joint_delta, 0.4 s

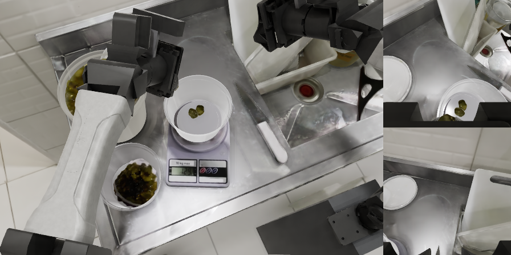R joints 14 92 84 -28 -1 -1, 440 -222 220, 78 21 -59, 25 -97 0, 46. L joints -32 119 117 -45 16 7, 420 14 184, 40 -58 -71, -74 -66 13, 22. Camera 84 99 764, 35 -14 -92, -38 -93 0

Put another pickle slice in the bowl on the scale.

R500500500500500500499 L411519534455443460499
